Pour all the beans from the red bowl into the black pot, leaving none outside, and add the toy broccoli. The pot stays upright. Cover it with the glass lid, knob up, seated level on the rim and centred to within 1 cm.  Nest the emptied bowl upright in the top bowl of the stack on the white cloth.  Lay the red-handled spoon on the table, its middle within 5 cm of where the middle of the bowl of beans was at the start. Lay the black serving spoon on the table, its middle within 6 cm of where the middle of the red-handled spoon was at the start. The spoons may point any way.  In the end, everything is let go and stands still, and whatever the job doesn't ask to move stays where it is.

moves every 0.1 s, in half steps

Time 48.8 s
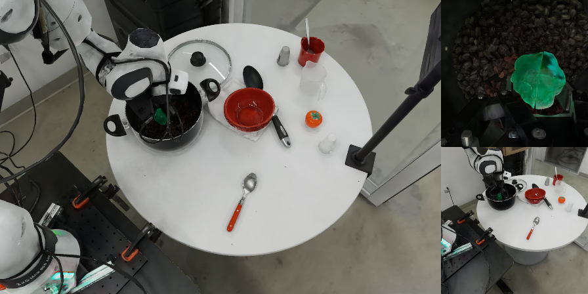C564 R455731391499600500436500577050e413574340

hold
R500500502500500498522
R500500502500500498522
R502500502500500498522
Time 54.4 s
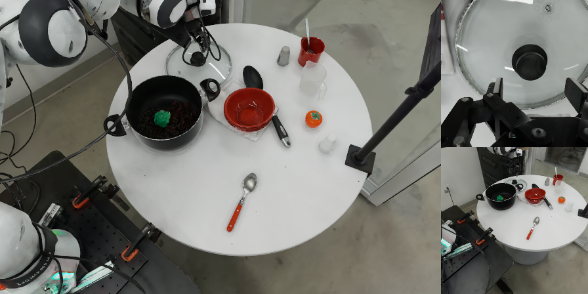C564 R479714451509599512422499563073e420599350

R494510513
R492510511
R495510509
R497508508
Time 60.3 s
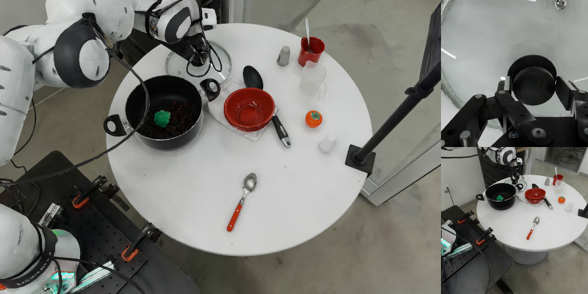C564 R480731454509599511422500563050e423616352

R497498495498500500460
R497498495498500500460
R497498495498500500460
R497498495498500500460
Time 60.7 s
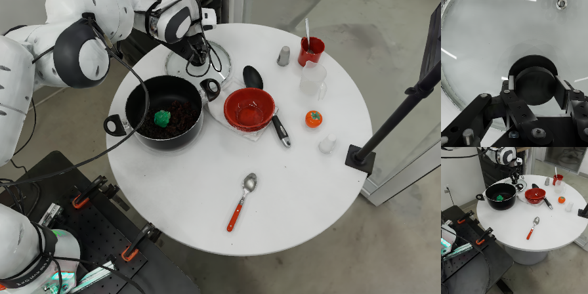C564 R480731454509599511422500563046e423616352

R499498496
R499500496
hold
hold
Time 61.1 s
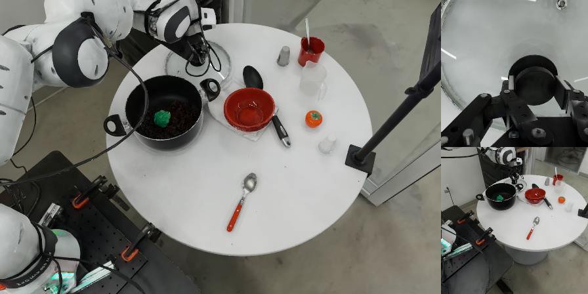C564 R479731454509599510422500563046e423616353

hold
hold
hold
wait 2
R502470500
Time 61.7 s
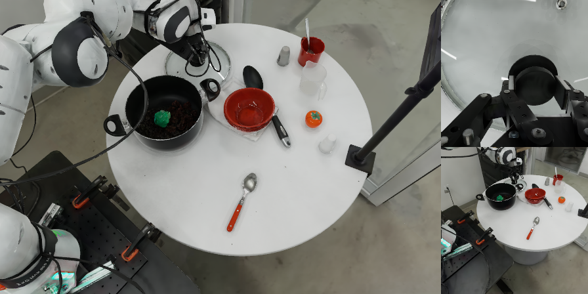C564 R479731454509599510422501563046e423615353

R502438500
R502392502
R501348508
R499318510
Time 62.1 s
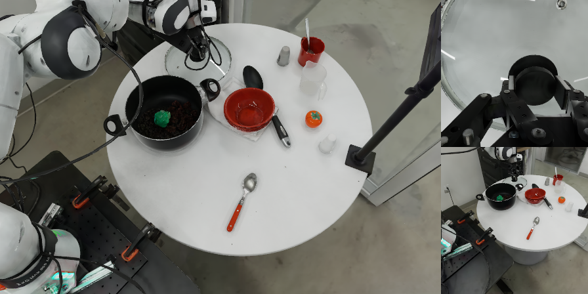C564 R480721453510599509423502563046e422608352

R495354505
R493354503
R490358488
R487348478
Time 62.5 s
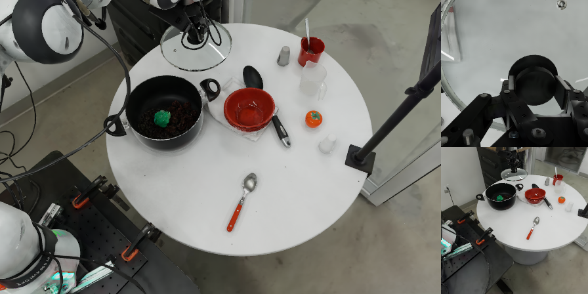C564 R480701453509599509423501564046e419594349

R478368456
R469392437
R461420422
R467448437
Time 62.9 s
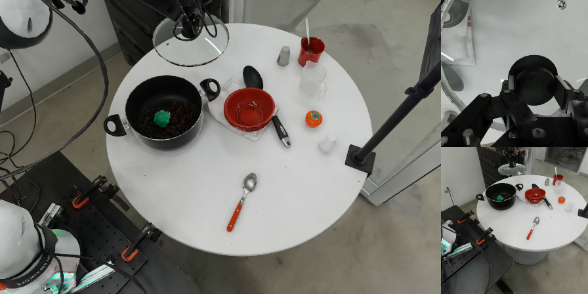C564 R476688443508599507424502564046e416579343

R468468439506496499490
R470482439508494497490
R471490433511494495490
R477486448511494495490
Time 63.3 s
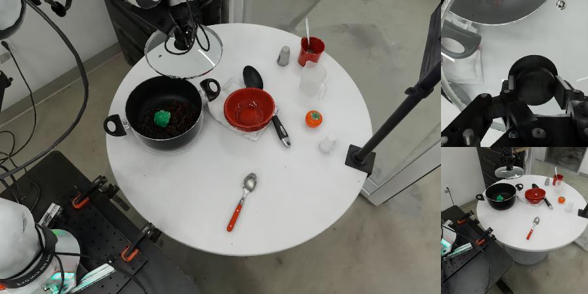C564 R471689431507600505424502565046e413570337

R476484446511494495490
R476480446511494495490
R474482440511494494490
R480478457511496494490
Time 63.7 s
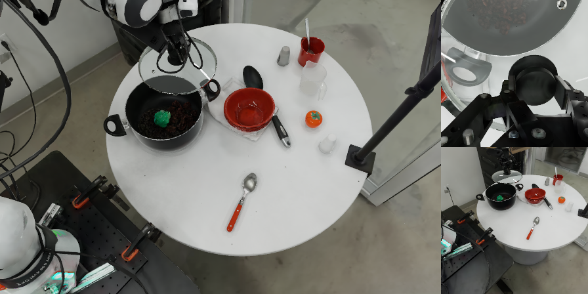C564 R467692419507600505424502565046e410563331

R478480454511496494490
R478480454513496494490
R477482446513496494490
R483478461513496494490
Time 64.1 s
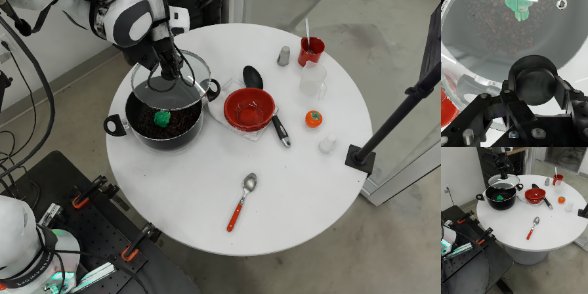C564 R462695407507600504424502565046e409558326

R483478461513496494490
R485478465513496494490
R488478470513496494490
R491478477513496494490
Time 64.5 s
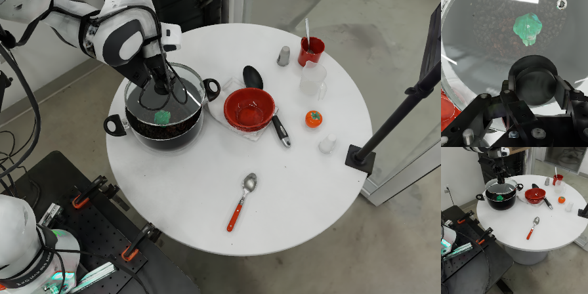C564 R458697396507600504424502565046e408555321

R497474492513496494490
R501474504513496494490
R506474513513496494490
R509476522513496494490
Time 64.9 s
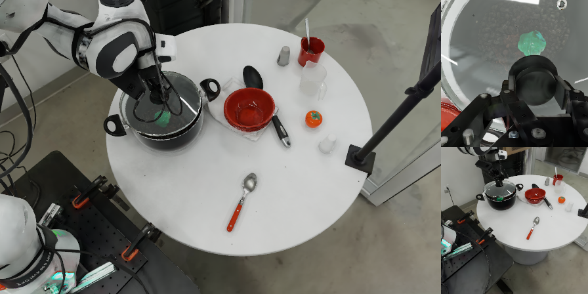C564 R455699390506600504424502565046e407553319

R513476524513496494490
R514476528515496494490
R514476530515496494490
R514476530515496494490
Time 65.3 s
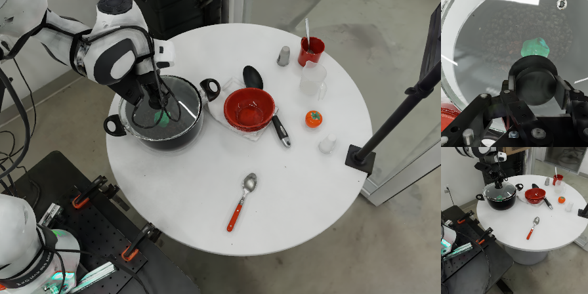C564 R454701387507600504424503565046e407552318

R513474534515496494490
R515472538515496494490
R514468544515496494490
R515468549515496494490
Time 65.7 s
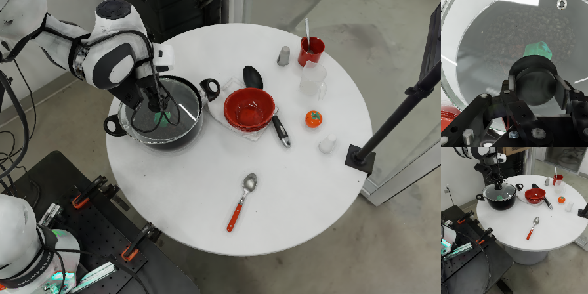C564 R454702385507600504424503565046e407552318

R515466549515496494490
R515466549515496496490
R514470542510496497490
R510478532508498499490
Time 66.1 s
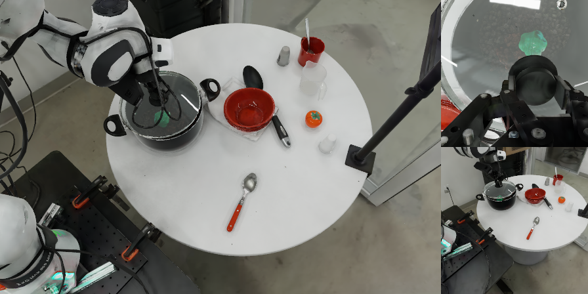C564 R455698389509599509423501563046e407552317

R509490522
R509500509
R506506503
R504508501
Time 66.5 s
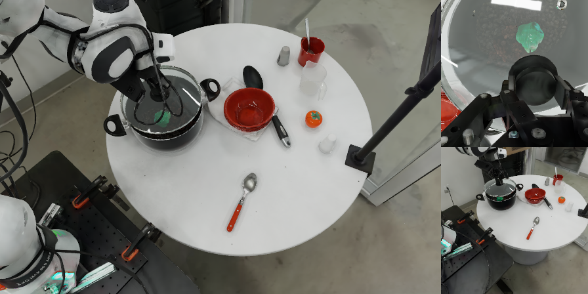C564 R456696391509599511422500563046e408551316

R502508500
R500508500
R500508500
R502508500
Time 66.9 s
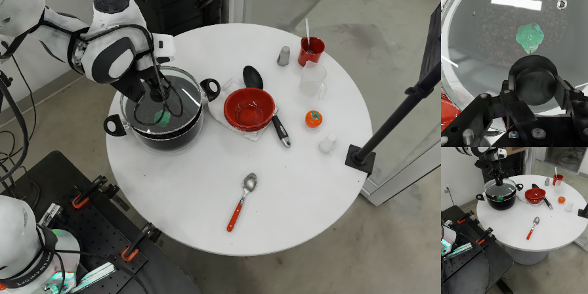C564 R456697391508599511423500563046e408551316

R502506502
R502504502
hold
hold
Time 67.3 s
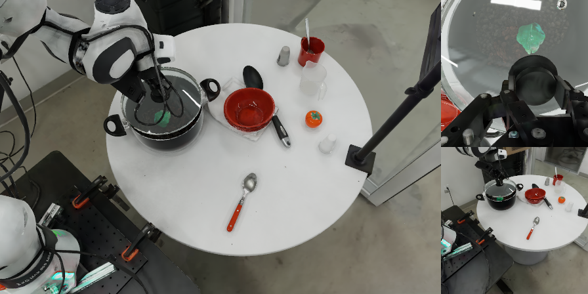C564 R456698391509599510423500563046e408552317

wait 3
R500504500
R500510500
R498514498
R500520498
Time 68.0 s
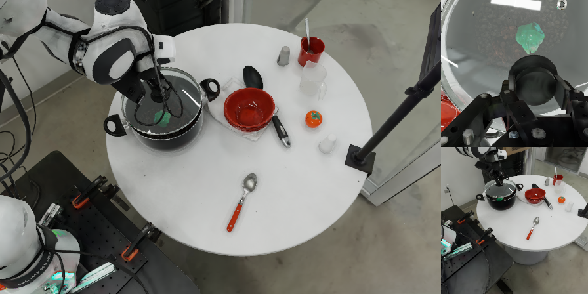C564 R456698392509599510423500564046e408552318

R502522498
R502520498
R504520499
R504520499
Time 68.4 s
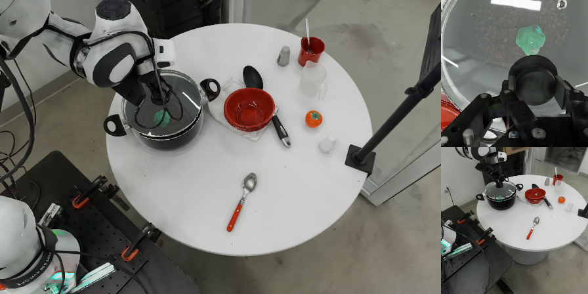C564 R455701391509599510423500564046e408554320

R504516501
R504516501
R504516501
R504514501
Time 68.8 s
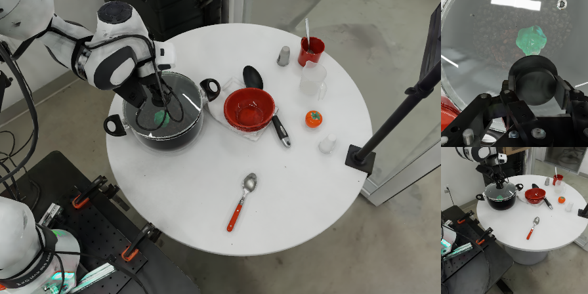C564 R456704391509599510423500564046e409555322

R504514501
R502514498
R502514498
R502516498
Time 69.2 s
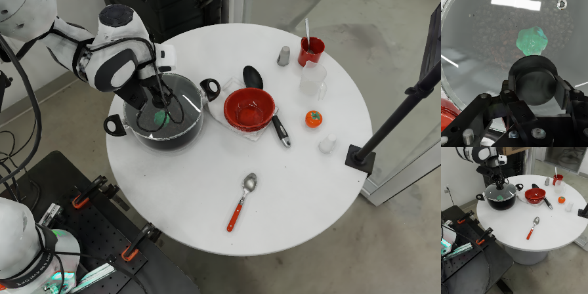C564 R456705391509599510423500564046e409556323

R502516498
R504512501
R504506501
R502506498
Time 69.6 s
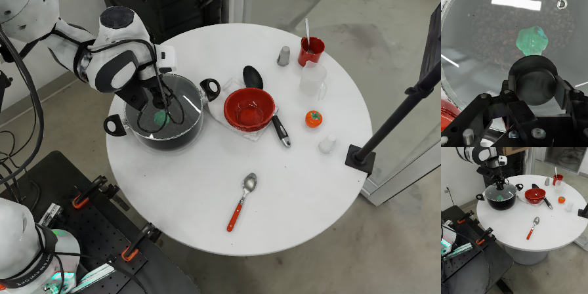C564 R456706392509599511423500564046e410557324

R503506496
R501506496
R501506496
R501506496
R501506496
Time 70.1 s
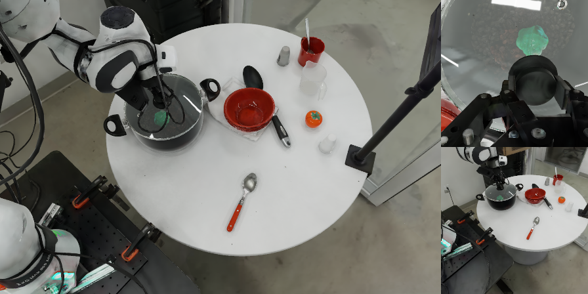C564 R456706392509599511423500563046e410557324

R500500500
hold
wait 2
R500500500500500500524
R500500500500500500524
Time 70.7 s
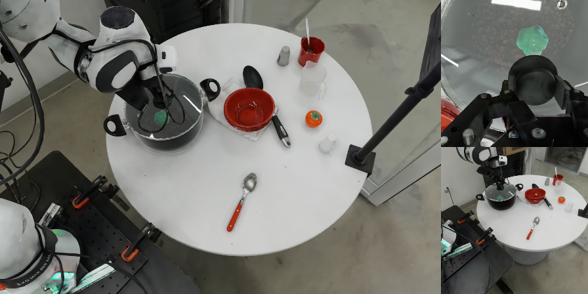C564 R456706392509599511423500563049e410557324

R500500500500500500524
R500500498500500500518
R499502496500500500509
R499502496
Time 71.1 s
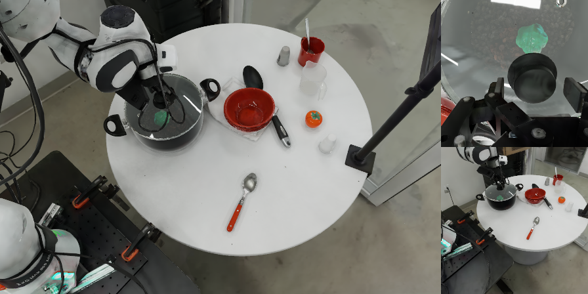C564 R456706392509599511423500563070e410557324

R499502496
R499502496
R499502496
hold
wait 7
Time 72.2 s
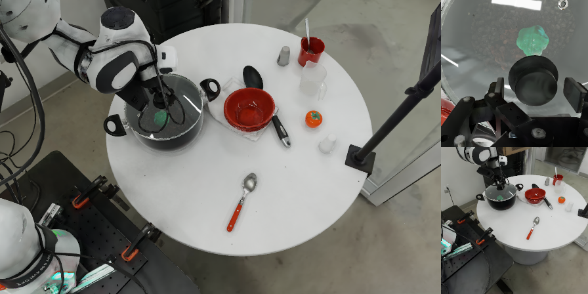C564 R456707392509599511423500563070e410557324

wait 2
R498472498
R499444494
R513416469498496502500
R523396441495494503500
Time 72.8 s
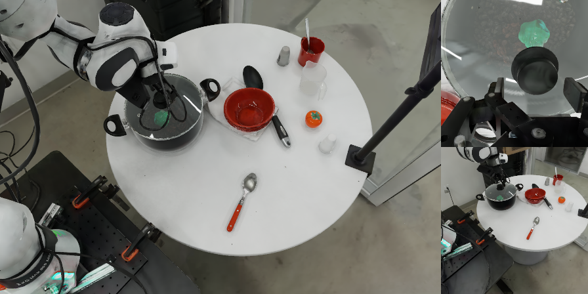C564 R458702392510599512422500562070e410554321

R532418416493492505500
R538446402493492507500
R541476399491492507500
R542502403491490507500
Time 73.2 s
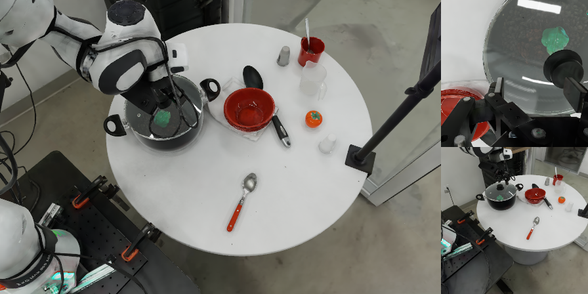C564 R466694380508599511420500560070e411549311

R545516410491490505500
R547522416493492505500
R528514443495494505500
R532516448497494504493
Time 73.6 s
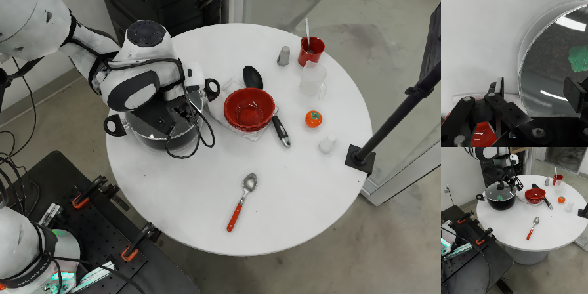C564 R473697367506599508418501557069e415549308

R534520448497494504493
R543526438495492503494
R554532431495492503494
R559536428496492501494
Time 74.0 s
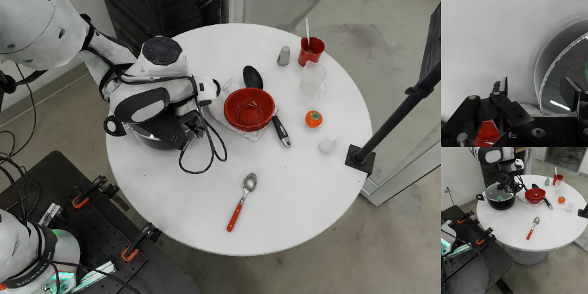C564 R479700358504600507416500554060e419549308

R559536430496494501495
R560538432496494501495
R560538434496492501495
R562538436496492501495
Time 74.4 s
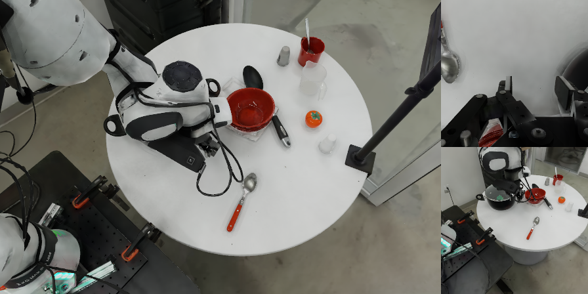C564 R487705346503600505414500551052e425551307

R565536439496492501494
R567538439496492501495
R569538441496492501500
R569540439496492501500
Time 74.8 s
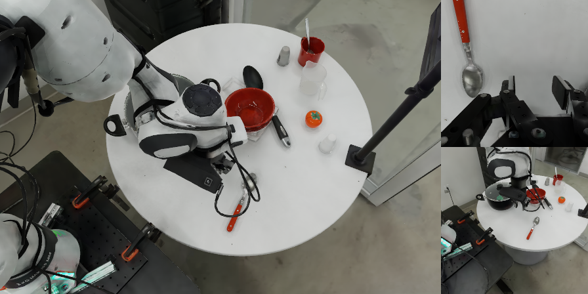C564 R495710334502600503412500548047e432554307

R571540440496494501500
R571540440496494501500
R554532463
R552532465498494502500
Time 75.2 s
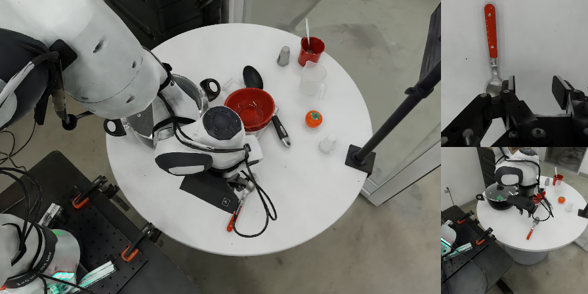C564 R503714324501600501411500545047e439557306

R549532471498494502500
R549532469498494502500
R547532468
R540528475
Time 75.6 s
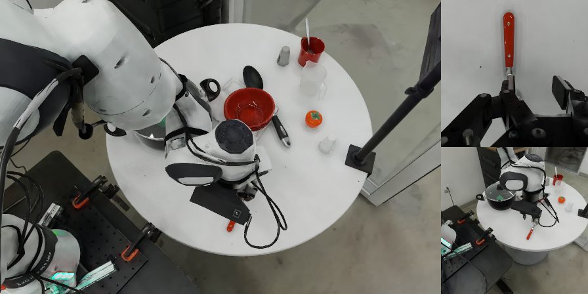C564 R508717318501600500410500543047e444560305

R533526485
R527526492500498502500
R525524496
R525524498
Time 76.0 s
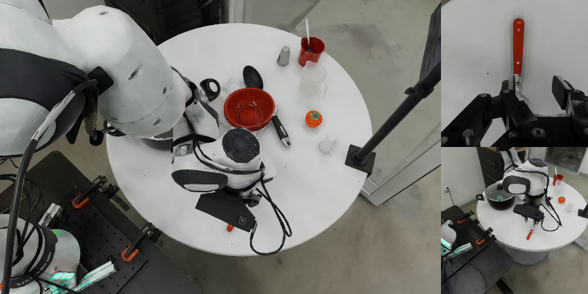C564 R510720315500600500409500542047e447562304

R525522498
R525522496
R525522496
R522518499
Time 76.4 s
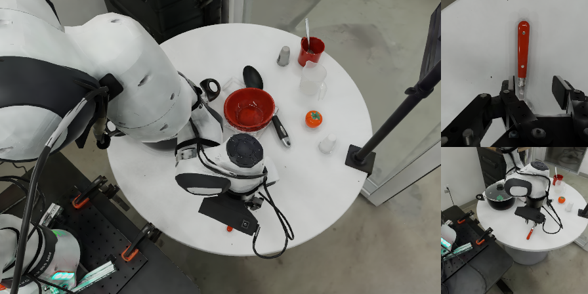C564 R511722314499600500409499542047e449564304

R520514501
R518510505
R515508506
R515506506
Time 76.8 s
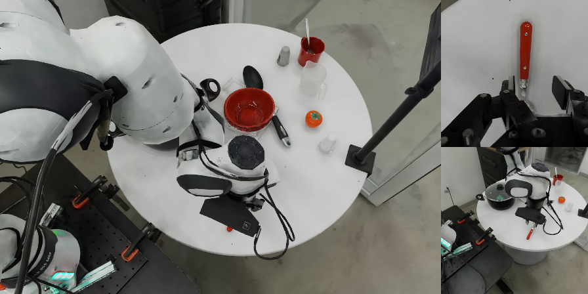C564 R512723314499600500409499542047e450565304

R513506506
R512506504
R508506503
R504504501
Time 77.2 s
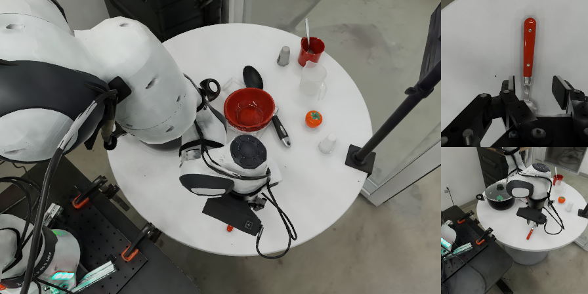C564 R513724314500600500409500542047e450566304

hold
hold
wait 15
R496518501
R496538501
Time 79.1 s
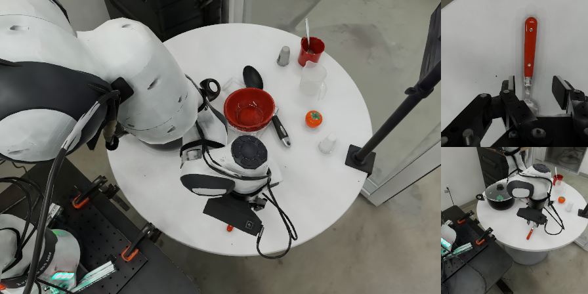C564 R513724314500600500409499542047e451566305

R496554501
R498566498
R504568499
R510560499
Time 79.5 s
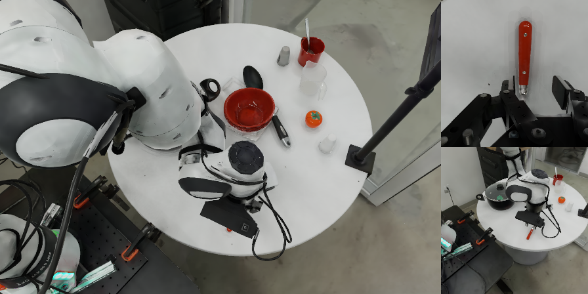C564 R511730314498600501410498543047e454569305

R514552502
R516544502
R514540502
R514538502
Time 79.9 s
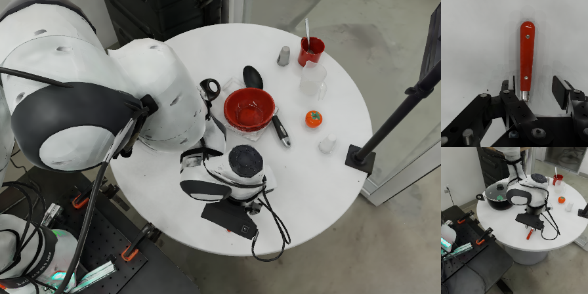C564 R511734314498600500410498543047e457573305

R512538502
R512540502
R512536502
R512530502
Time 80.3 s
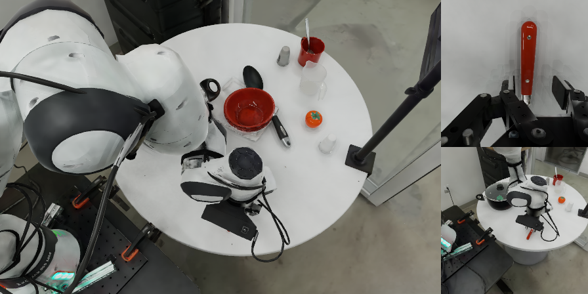C564 R511737314498600500410498543047e458575305

R512524502
R512520502498500498489
R510518501498500498489
R508516501498500498491
